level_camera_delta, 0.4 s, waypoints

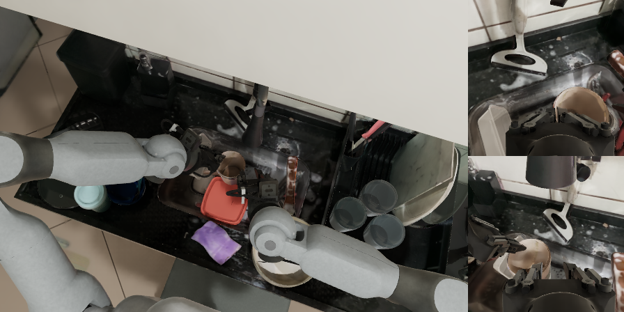R 41 974 349, -14 72 68, 99 8 11, 36. L -31 1015 408, 44 82 37, 72 -8 -69, 5. Camera 1164, 0 93 37, 100 0 0

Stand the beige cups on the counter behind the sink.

R489537544501500502499 L502498501500500499495
